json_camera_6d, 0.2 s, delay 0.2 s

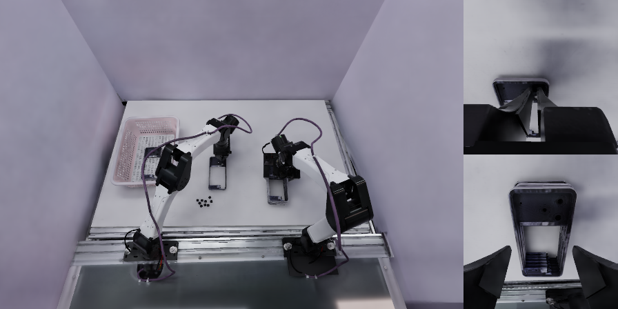R 198 98 983, 0 28 96, 100 4 -1, 91. L -45 13 1094, -2 30 95, 100 -2 2, 9. Camera 961, 1 -52 -85
{"right": {"position": [0.198, 0.098, 0.983], "rotation": [0.039, -0.958, 0.284, 0.999, 0.037, -0.011], "gripper": 0.091}, "left": {"position": [-0.045, 0.013, 1.094], "rotation": [-0.023, -0.955, 0.296, 1.000, -0.016, 0.023], "gripper": 0.009}}

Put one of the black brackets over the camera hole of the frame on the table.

{"right": {"position": [0.198, 0.098, 0.983], "rotation": [0.039, -0.958, 0.285, 0.999, 0.037, -0.010], "gripper": 0.092}, "left": {"position": [-0.046, 0.014, 1.094], "rotation": [-0.023, -0.957, 0.290, 1.000, -0.017, 0.023], "gripper": 0.021}}
